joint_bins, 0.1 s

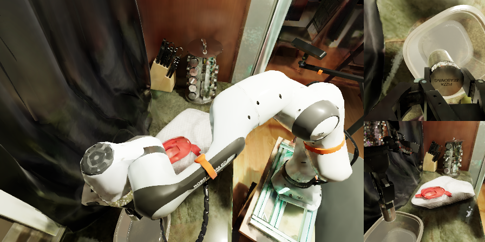R joints 32 27 23 -82 -12 107 -28, 447 525 193, 0 -1 -100, -99 10 0, 44. Camera 207 598 880, 35 -53 -78, -84 -55 0

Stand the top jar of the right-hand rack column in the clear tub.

127 129 128 123 127 134 128 10
